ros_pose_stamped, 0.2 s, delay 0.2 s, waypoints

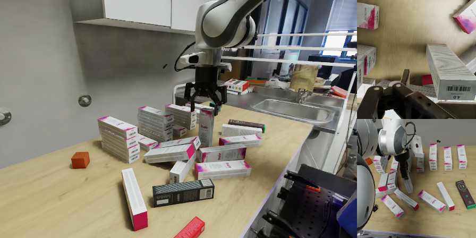R 495 21 143, -3 3 -100, -98 -19 2, 88. Camera 135 569 365, 62 -70 -35, -75 -66 2
pose: {position: {x: 0.4945, y: 0.0211, z: 0.1429}, orientation: {x: -0.772, y: 0.636, z: 0.023, w: 0.003}}
gripper: {position: 0.0880}

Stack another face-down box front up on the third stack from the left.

pose: {position: {x: 0.4808, y: 0.0335, z: 0.1284}, orientation: {x: -0.733, y: 0.609, z: -0.234, w: -0.193}}
gripper: {position: 0.0884}
